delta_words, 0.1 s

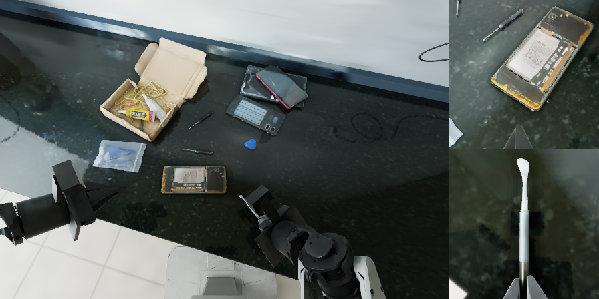R 89 509 26, -28 90 32, 78 2 62, 5. L -208 415 82, 65 61 44, 57 -1 -82, 0. Camera 524, 0 93 38, 100 0 0

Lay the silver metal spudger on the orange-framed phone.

R right 1 up 11 away 2 tipaway 0 close 5 L right 0
